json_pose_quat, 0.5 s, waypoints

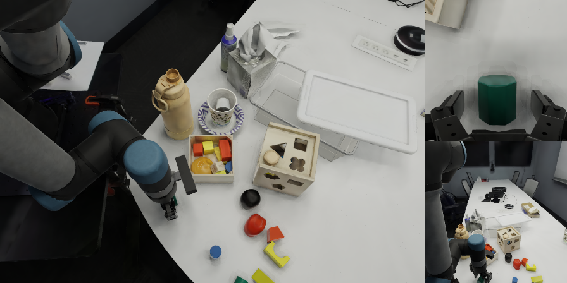R 335 -164 33, 1 0 -100, 27 -96 0, 66. Camera 446 -373 791, 3 45 -89, 100 -7 0
{"arm": {"position": [0.335, -0.164, 0.033], "rotation": [0.000, 0.991, 0.136, 0.003], "gripper": 0.066}}

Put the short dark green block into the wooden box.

{"arm": {"position": [0.334, -0.164, 0.033], "rotation": [-0.002, 0.991, 0.130, 0.001], "gripper": 0.026}}
